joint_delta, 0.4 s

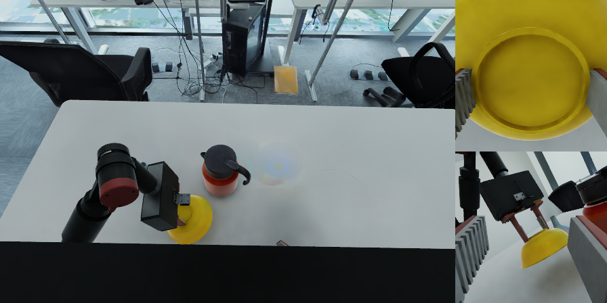R joints 55 -102 -69 -75 107 97 -112, 167 -129 169, 53 82 22, 79 -39 -47, 44. L joints -92 -99 148 -127 -8 125 19, 278 130 119, -6 -24 -97, -99 -12 9, 59. Torso joints 619. Base. Head 0 60. Camera 109 3 734, 52 0 -86, 1 -100 1

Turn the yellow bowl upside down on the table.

R500500500500500500500499 L447508551631561500530459 B500500500 E500500
